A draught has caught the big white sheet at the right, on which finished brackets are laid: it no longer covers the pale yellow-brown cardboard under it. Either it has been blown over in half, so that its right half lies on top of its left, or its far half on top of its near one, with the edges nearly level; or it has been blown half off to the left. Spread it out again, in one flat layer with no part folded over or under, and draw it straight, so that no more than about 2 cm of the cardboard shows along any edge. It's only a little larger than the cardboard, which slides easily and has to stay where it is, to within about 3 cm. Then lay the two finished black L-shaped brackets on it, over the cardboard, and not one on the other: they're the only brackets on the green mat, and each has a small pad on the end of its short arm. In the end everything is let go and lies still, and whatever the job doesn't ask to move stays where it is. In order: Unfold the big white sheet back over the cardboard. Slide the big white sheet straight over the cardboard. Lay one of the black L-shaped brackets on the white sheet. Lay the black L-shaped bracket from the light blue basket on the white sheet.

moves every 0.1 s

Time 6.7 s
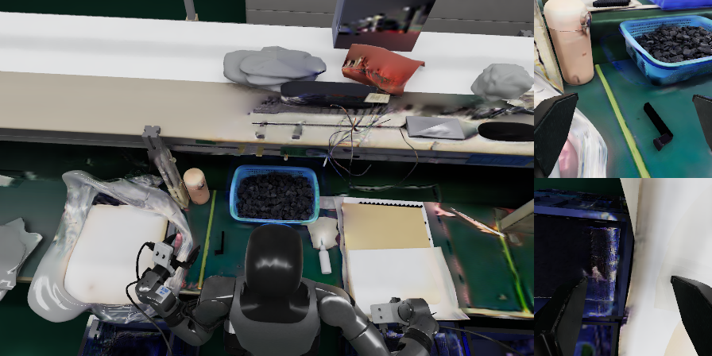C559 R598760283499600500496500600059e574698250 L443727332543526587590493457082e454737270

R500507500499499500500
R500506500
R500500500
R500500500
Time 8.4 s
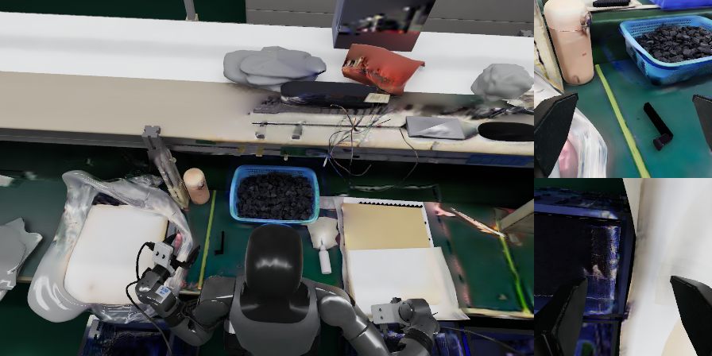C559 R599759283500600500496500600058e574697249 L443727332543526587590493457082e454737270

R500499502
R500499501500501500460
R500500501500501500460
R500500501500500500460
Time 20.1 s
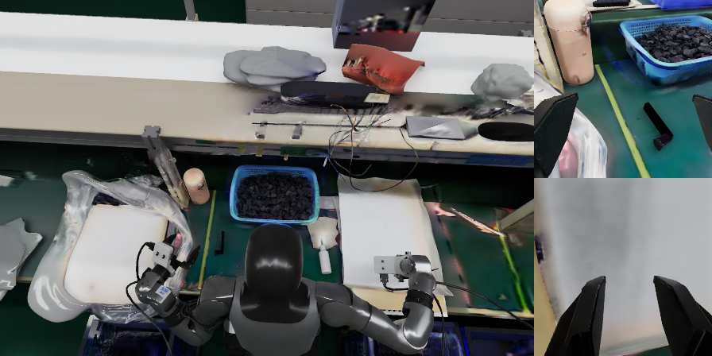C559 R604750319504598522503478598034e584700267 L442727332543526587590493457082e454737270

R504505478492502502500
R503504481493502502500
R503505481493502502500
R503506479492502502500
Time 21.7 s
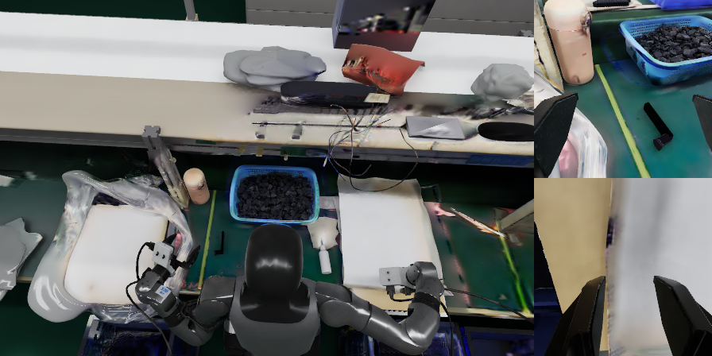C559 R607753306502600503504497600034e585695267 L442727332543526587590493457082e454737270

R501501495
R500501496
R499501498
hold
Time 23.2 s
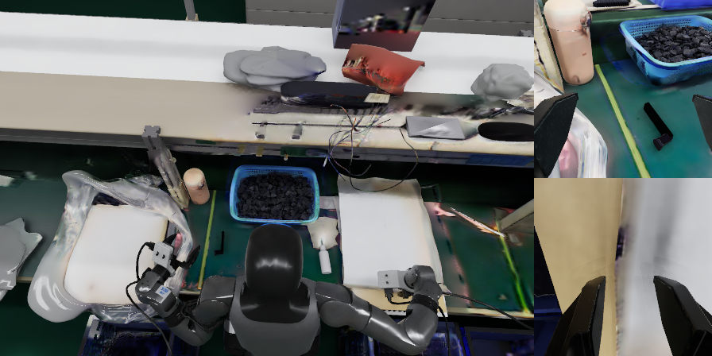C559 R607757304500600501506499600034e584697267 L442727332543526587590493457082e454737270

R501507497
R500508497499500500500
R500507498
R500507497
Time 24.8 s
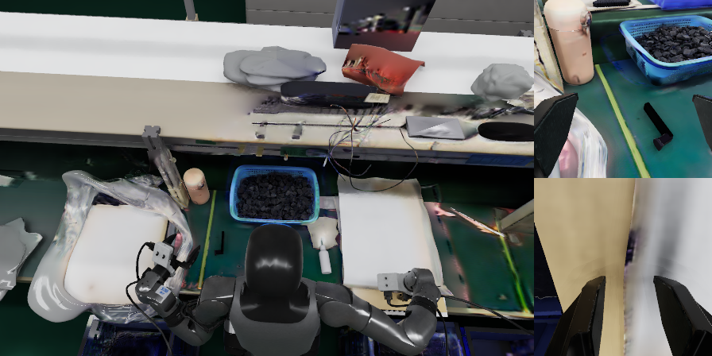C559 R607760303499600501507499600026e584698266 L442727332543526587590493457082e454737270

R500498499500500500466
R500499500500499500482
R500499500500499500493
R500500500500499500493
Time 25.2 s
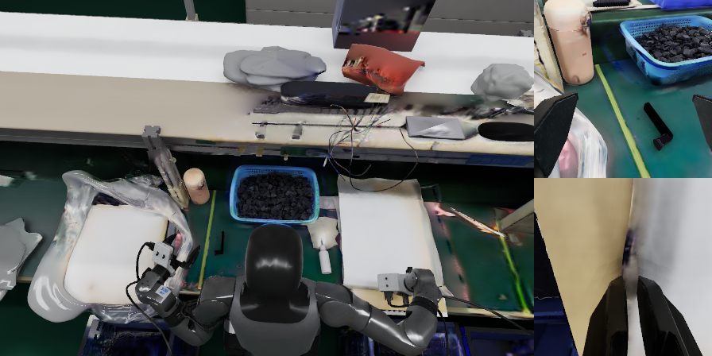C559 R607759302499600501507499600008e584698266 L442727332543526587590493457082e454737270

R500500501500500500493
hold
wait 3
R499496492499499499493
R498492484
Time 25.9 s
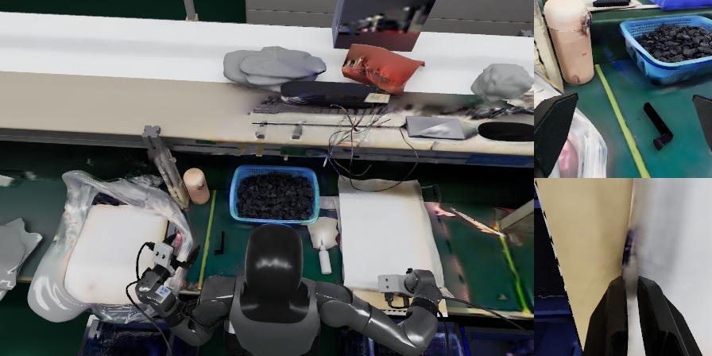C559 R607759300500600499507501600008e584697265 L442727332543526587590493457082e454737270

R498490479
R497492479
R497495478502498500493
R498497479501497499493
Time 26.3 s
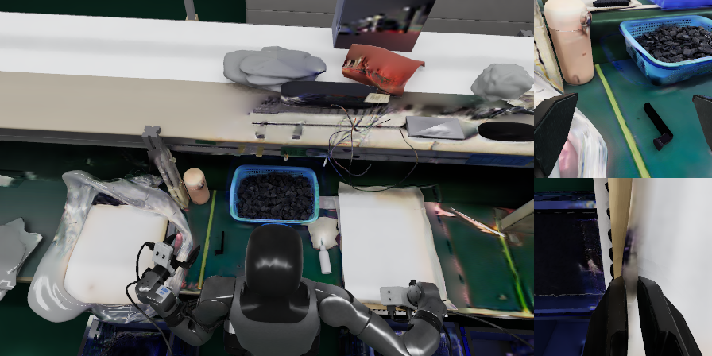C559 R606757292499600499507501600008e581695259 L442727332543526587590493457082e454737270

R499499483
R499500486
R499501487
R499502487
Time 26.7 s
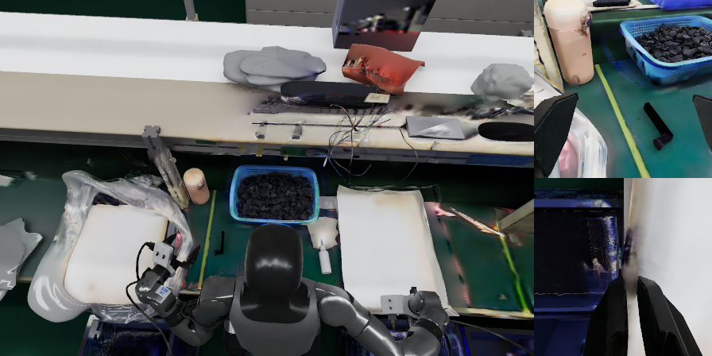C559 R605757286500600500505500600008e579694255 L442727332543526587590493457082e454737270

R500502490
R500502490
R500502490
R500503488
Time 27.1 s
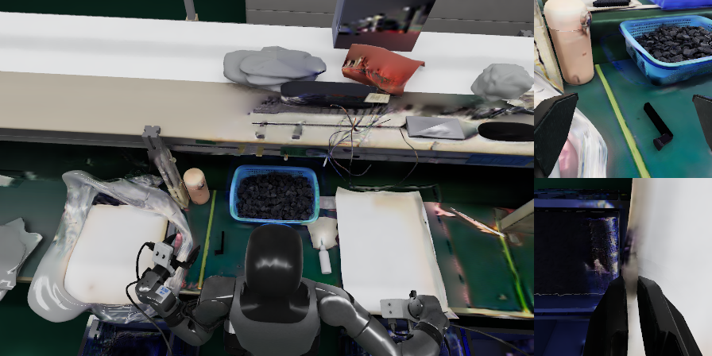C559 R605758284500600500504500600008e578694254 L442727332543526587590493457082e454737270

R500503489
R500502491
R500501493
R501501495
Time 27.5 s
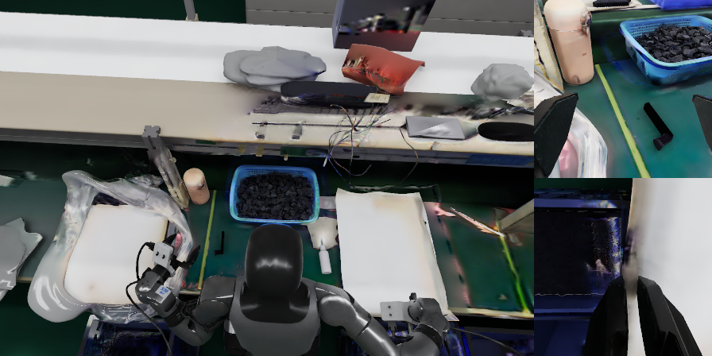C559 R605758283500600500504500600008e578694253 L442727332543526587590493457082e454737270

R501501495
R501501495
R500500496
R500500497
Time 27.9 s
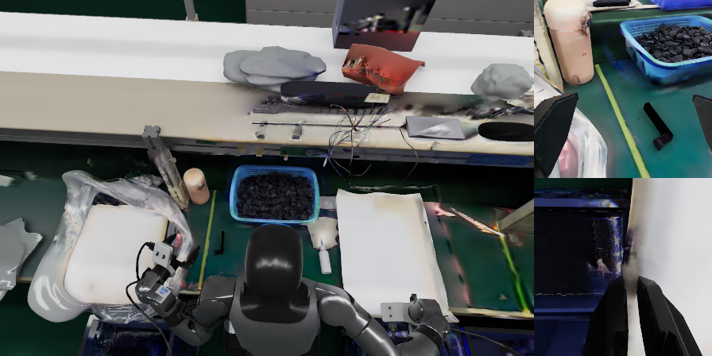C559 R605758282500600500504500600008e578694253 L442727332543526587590493457082e454737270

R500500498
hold
hold
R500499499500500500519
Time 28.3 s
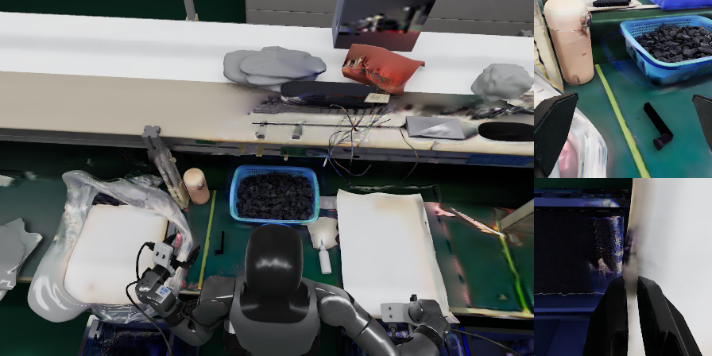C559 R605758282500600499505501600008e578694253 L442727332543526587590493457082e454737270

R500498499500499500519
R498483504500499500517
R497469508500500500506
R484470518504499505506
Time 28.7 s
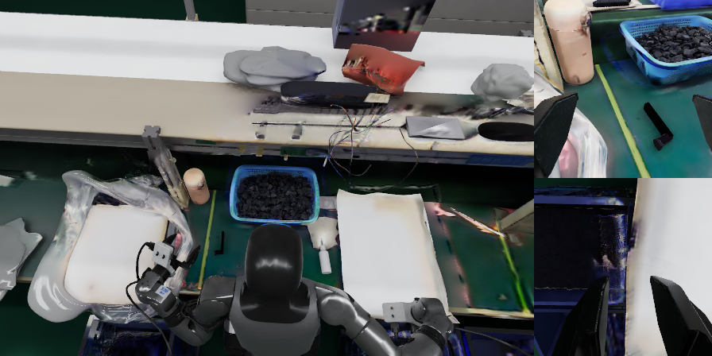C559 R605752281500600497504502600030e577690252 L442727332543526587590493457082e454737270

R472479525508498510500
R468487523508498511500
R466492521507498512500
R463495521507498512500
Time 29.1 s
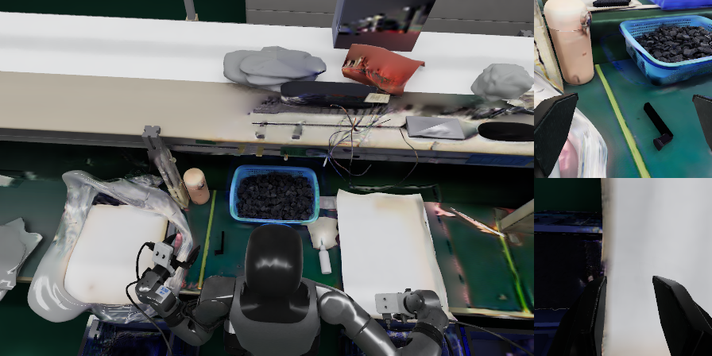C559 R594748288488599505501495600032e576688251 L442727332543526587590493457082e454737270

R460496521507498513500
R470497514504499510500
R469498514504499510507
R465498515505499511507
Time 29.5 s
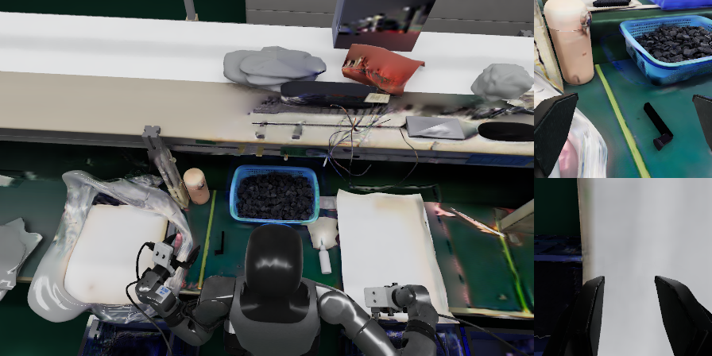C559 R583747293476597509500491600037e576688250 L442727332543526587590493457082e454737270

R459497518506498513500
R470497514505499510500
R469497515505499511500
R465497517505498512500
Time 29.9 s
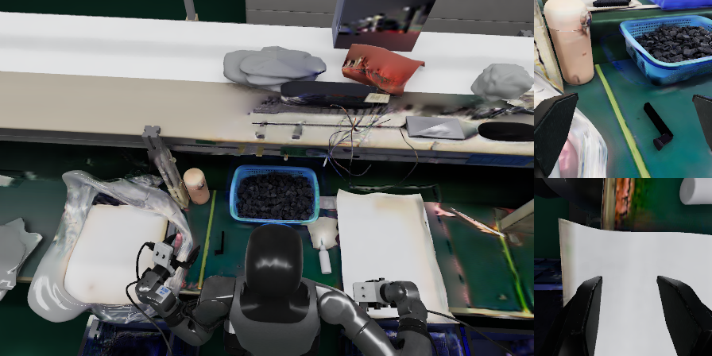C559 R573746297466593513499486599039e576688250 L442727332543526587590493457082e454737270

R458497519506497514500
R468498513504498511500
R468499513504499511507
R464499515505498513507
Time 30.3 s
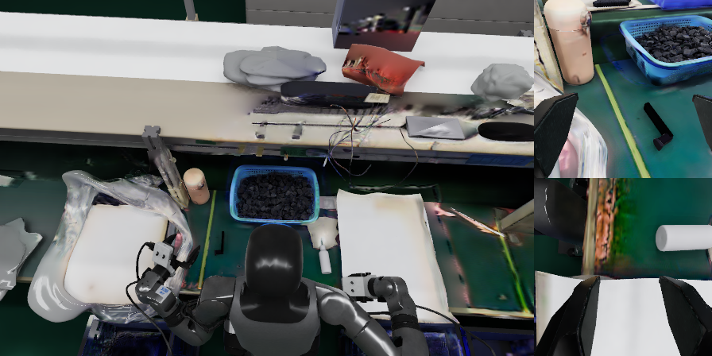C559 R561745303453586518499479598043e577691252 L442727332543526587590493457082e454737270

R458499518506497515500
R457501516505498515500
R456503516504498514500
R458504514503498512500
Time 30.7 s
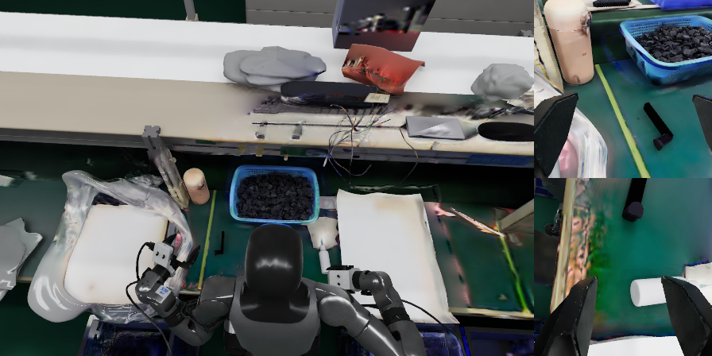C559 R547745310439576523500471596045e579696256 L442727332543526587590493457082e454737270

R468505509502498509500
R473505506501498508500
R475505505501498507500
R476505505501498507500
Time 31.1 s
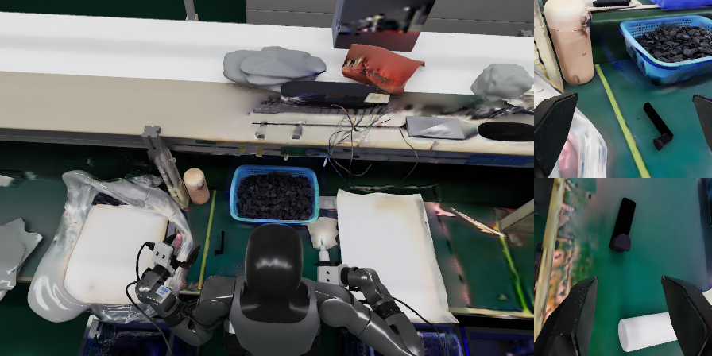C559 R538747313433570524501469595045e581701260 L442727332543526587590493457082e454737270

R480504503501498506500
R483503502501498506500
R486502501501498505500
R487502501501498504500
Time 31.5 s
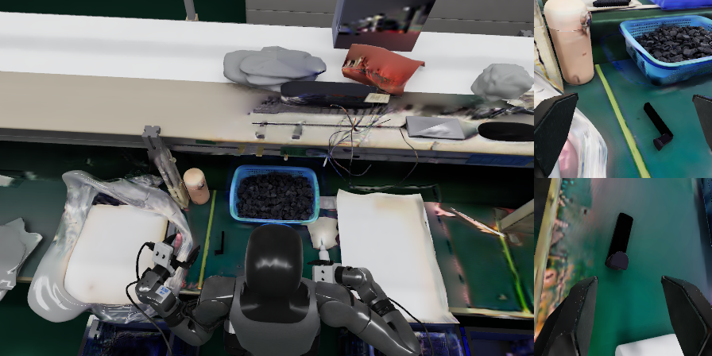C559 R534748315429566524502467594045e581704262 L442727332543526587590493457082e454737270

R488501501501498503500
R488501502501499503500
R488501502500499504500
R489500501500499503500
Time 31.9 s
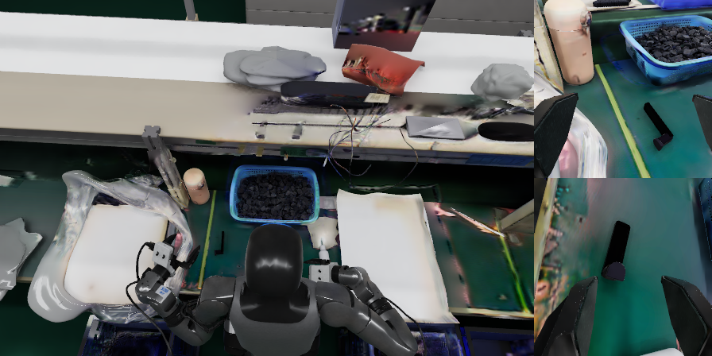C559 R531749316427564525502466594045e581707263 L442727332543526587590493457082e454737270

R493500499
R495499499
R494497499
R494497499
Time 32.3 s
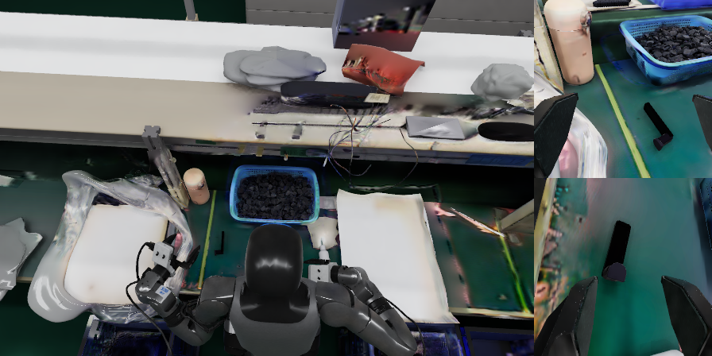C559 R531750316427564524503467594045e581707263 L442727332543526587590493457082e454737270

R494497499
R496498499
R498499499
hold
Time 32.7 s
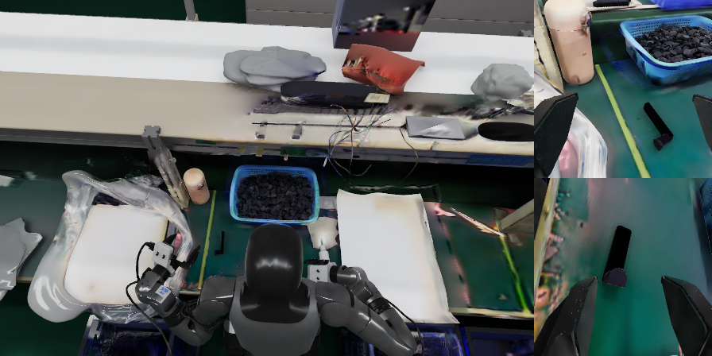C559 R530749316427564524502467594045e581707263 L442727332543526587590493457082e454737270

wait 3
R495511503
R491520506500499501500
R492523505
R494523501
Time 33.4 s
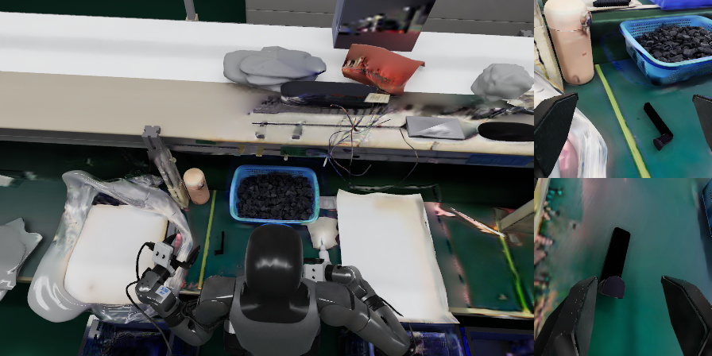C559 R527753318425562524502465594045e579712266 L442727332543526587590493457082e454737270

R494519500
R495517501
R496514501
R498511501
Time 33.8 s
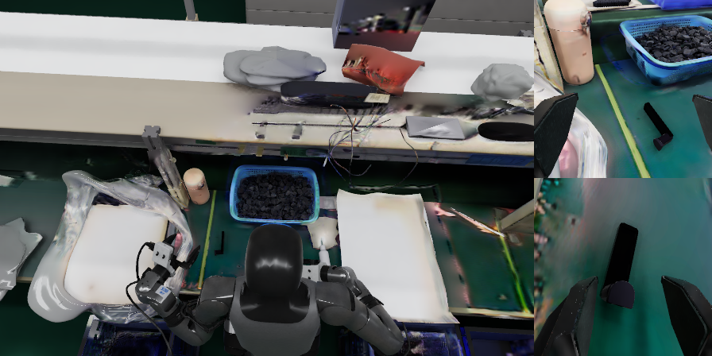C559 R524759318425562524502466594045e577717267 L442727332543526587590493457082e454737270

R498509501
R498509500
R497509501
R497509501
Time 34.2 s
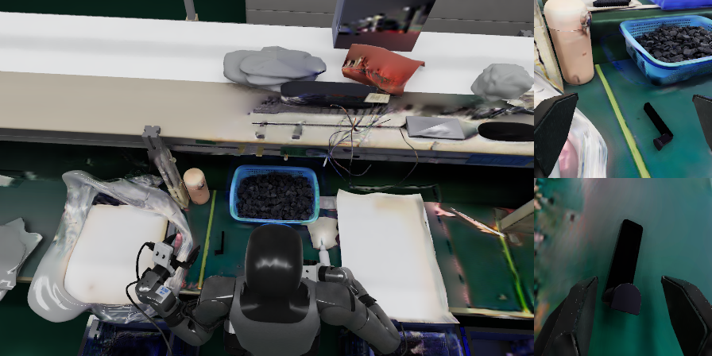C559 R523762319425562523502467594045e576719268 L442727332543526587590493457082e454737270

R498506500
R500504499500500499460
R500502500500500500460
R500501500500500500471
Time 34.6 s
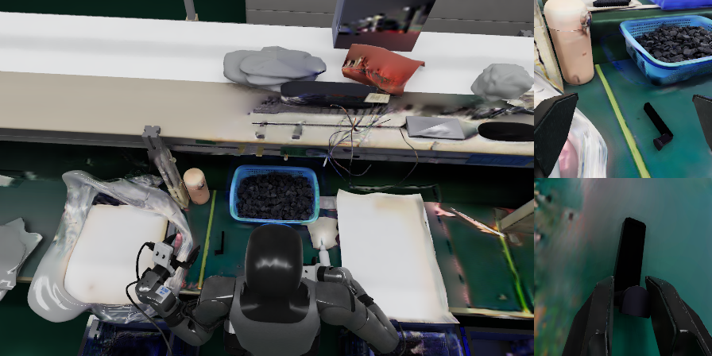C559 R523763319425562524502466594022e576719268 L442727332543526587590493457082e454737270

R501502499500500500479
R501502499500500499479
R501501499500500499479
hold
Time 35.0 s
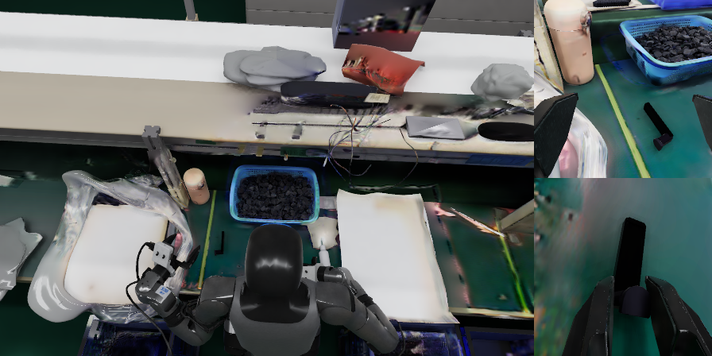C559 R523763319425562524502466594022e576719268 L442727332543526587590493457082e454737270

hold
hold
hold
R505480501499505500490
R509459502499509500490
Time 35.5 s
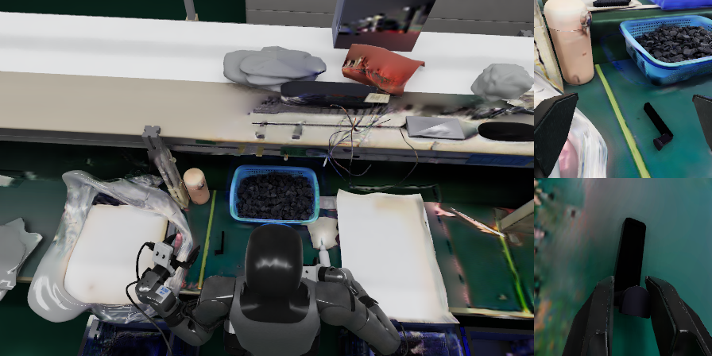C559 R524762318427564524502467594022e576718268 L442727332543526587590493457082e454737270

R517448507500514501490
R524451511502517501490
R533467512502519501490
R538478513503520501490
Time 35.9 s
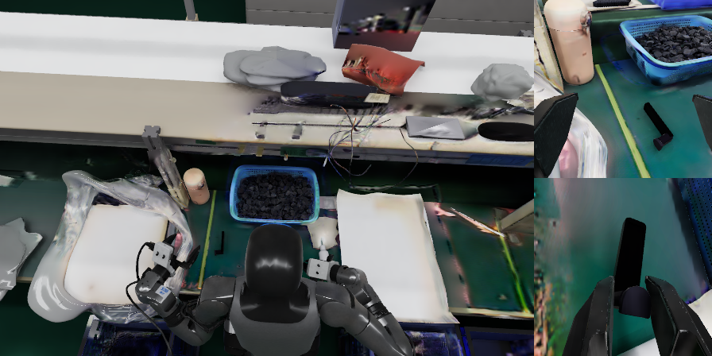C559 R534747320434565538523469592022e578708260 L442727332543526587590493457082e454737270

R528487512503514501490
R530491512503514500490
R535494511502515500490
R534496509502515500490
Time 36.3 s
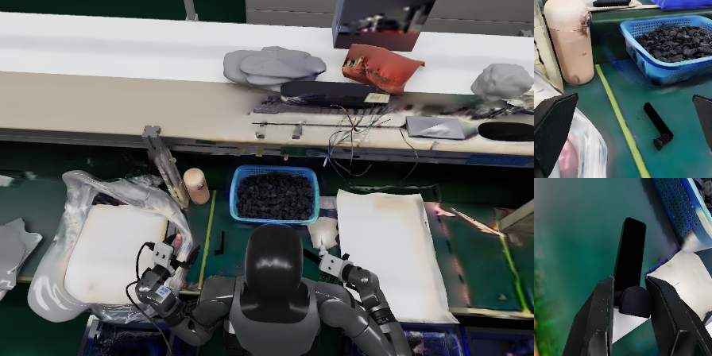C559 R544745323442565550539468586022e576706255 L442727332543526587590493457082e454737270

R536496509502515500490
R539496510502517500490
R535496508501515501490
R536496508501516501490
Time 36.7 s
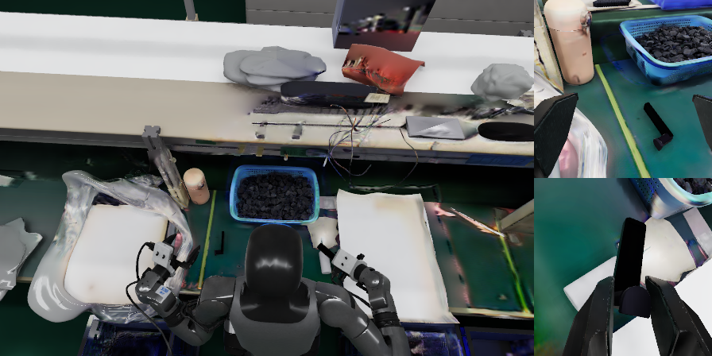C559 R556745326452564560554467578022e575706254 L442727332543526587590493457082e454737270

R540496508501517500490
R537496507501516500490
R539496508502516500490
R542496509502518500490
